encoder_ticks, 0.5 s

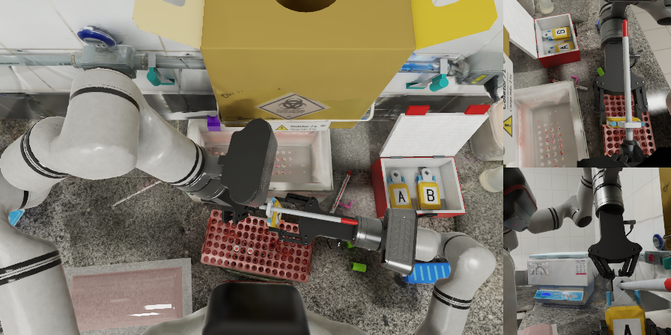R joints -5 111 -72 -113 -67 -89 115, 234 -46 253, 20 98 -7, 98 -20 0, 50. L joints -87 -68 102 88 66 102 -160, 246 9 295, -8 -39 -92, -98 20 0, 8. Camera 149 5 845, 29 0 -96, 1 -100 0
1993,3307,1224,758,1283,1033,3356,50,1059,1274,3203,3050,2803,3213,225,8

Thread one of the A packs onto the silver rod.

1990,3295,1188,751,1282,1070,3347,8,1059,1274,3203,3050,2803,3213,225,0
